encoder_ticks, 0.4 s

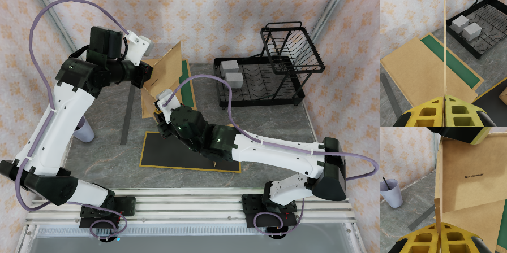R joints 68 82 69 -6 27 8, 234 86 315, 73 62 -30, 65 -76 0, 2. L joints -21 85 102 -55 10 8, 353 118 370, 64 -46 -61, -59 -81 -1, 2. Camera -131 -2 854, 49 -1 -87, -2 -100 0
2822,2984,2830,1985,2359,2140,2,1807,3010,3204,1422,2156,2138,2

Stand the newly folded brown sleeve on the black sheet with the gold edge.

2819,2965,2829,1977,2345,2128,0,1822,3028,3237,1382,2237,2200,0
